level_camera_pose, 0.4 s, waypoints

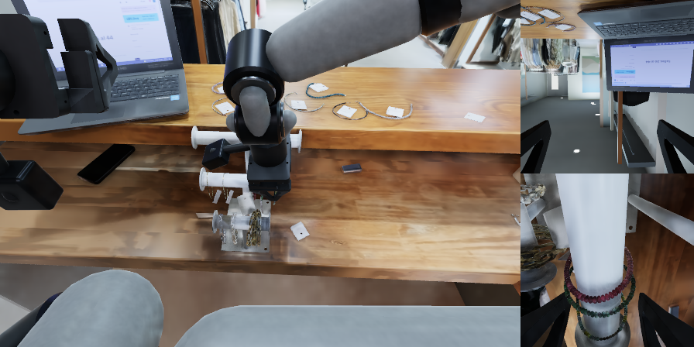R 26 358 326, 12 98 16, 7 -17 98, 55. L -196 108 255, 0 37 93, -100 1 -1, 89. Base. Camera 491, 0 71 70, 100 0 0
R507589332512598516507483598055 L451527314500537593400501499089 B500500500

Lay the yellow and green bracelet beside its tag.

R507589332513598516507483598042
